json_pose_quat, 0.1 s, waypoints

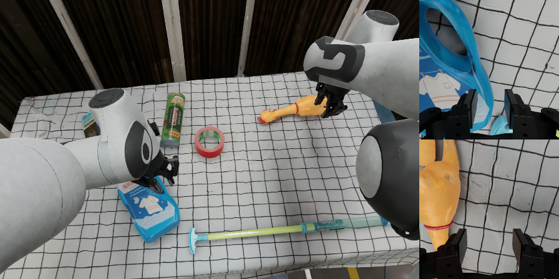R 616 -380 145, 1 4 -100, -99 -14 -1, 45. L 406 126 132, -16 -19 -97, 24 -96 15, 28. Camera 120 20 851, 50 -4 -87, -8 -100 0
{"right": {"position": [0.616, -0.380, 0.145], "rotation": [0.016, -0.755, 0.656, 0.010], "gripper": 0.045}, "left": {"position": [0.406, 0.126, 0.132], "rotation": [0.085, 0.986, 0.114, -0.090], "gripper": 0.028}}

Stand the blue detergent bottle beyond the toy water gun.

{"right": {"position": [0.649, -0.383, 0.148], "rotation": [0.028, -0.747, 0.664, 0.022]}, "left": {"position": [0.422, 0.136, 0.135], "rotation": [0.073, 0.974, 0.187, -0.103]}}
